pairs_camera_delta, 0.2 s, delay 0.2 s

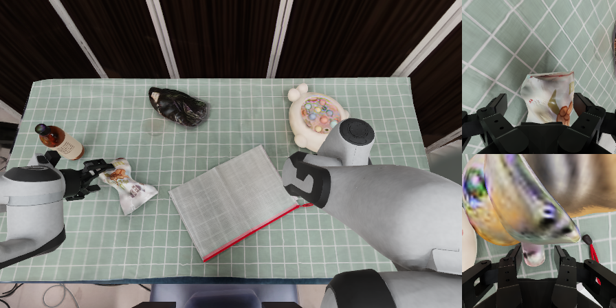R 276 69 864, 6 35 93, -13 93 -34, 42. L -386 72 840, 39 -4 92, 63 -71 -30, 85. Camera 872, 0 -35 -94

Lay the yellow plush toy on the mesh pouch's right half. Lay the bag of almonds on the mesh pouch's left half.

R: position x=+0 y=-5 z=+12 rotation rx=-0.4 ry=-0.1 rz=-0.2 grip=-42 | L: position x=+1 y=-6 z=+11 rotation rx=-0.2 ry=+0.0 rz=+0.5 grip=-70
